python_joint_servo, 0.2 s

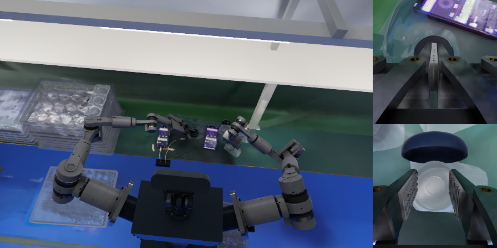R joints -53 75 59 -110 27 114 88, 446 -267 37, 30 -17 -94, -51 -86 -1, 33. L joints 23 77 -15 -83 -62 34 -11, 502 -19 53, 22 -65 -72, -95 -31 0, 0. Camera -178 -18 1249, 52 3 -85, 9 -100 2
right.servo_j([-0.930, 1.312, 1.027, -1.922, 0.479, 1.982, 1.535])
right.gripper.move(0.033)
left.servo_j([0.398, 1.336, -0.268, -1.445, -1.086, 0.602, -0.198])
left.gripper.move(0.000)

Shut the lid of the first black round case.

right.servo_j([-0.926, 1.312, 1.029, -1.925, 0.480, 1.988, 1.538])
right.gripper.move(0.036)
left.servo_j([0.373, 1.233, -0.316, -1.589, -1.107, 0.674, -0.232])
left.gripper.move(0.041)
